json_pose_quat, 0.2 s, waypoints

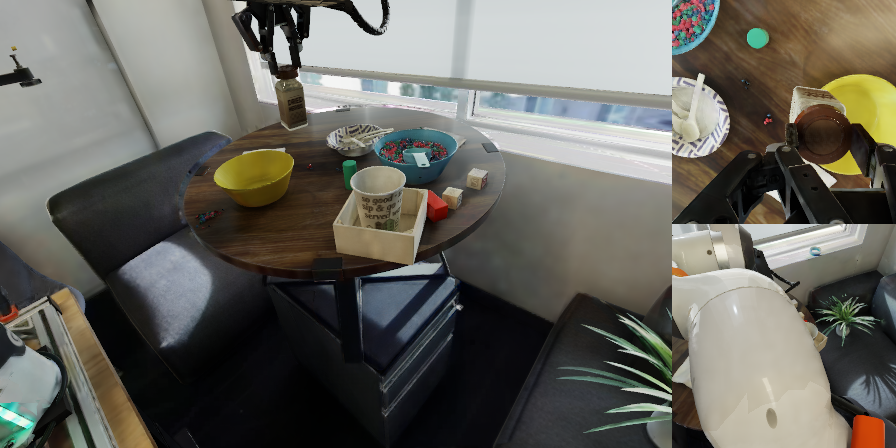R 604 -51 264, 2 -2 -100, -99 12 -2, 44. Camera 214 -579 393, 52 60 -61, 69 -71 -12
{"arm": {"position": [0.604, -0.051, 0.264], "rotation": [0.002, -0.662, 0.749, -0.014], "gripper": 0.044}}

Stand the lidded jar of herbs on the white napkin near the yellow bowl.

{"arm": {"position": [0.607, -0.010, 0.267], "rotation": [-0.005, -0.694, 0.719, -0.032], "gripper": 0.003}}
